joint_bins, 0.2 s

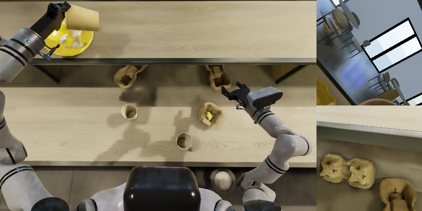R joints 11 112 -48 -114 -129 -88 149, 431 -316 183, 79 24 -56, 30 -95 2, 64. L joints -36 -73 62 95 113 62 -241, 559 264 470, 92 -36 -18, -3 -51 86, 3. Camera 143 -10 858, 29 1 -96, 1 -100 -1

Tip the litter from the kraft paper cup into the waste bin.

128 128 128 128 128 128 128 255 121 120 131 119 138 119 125 3
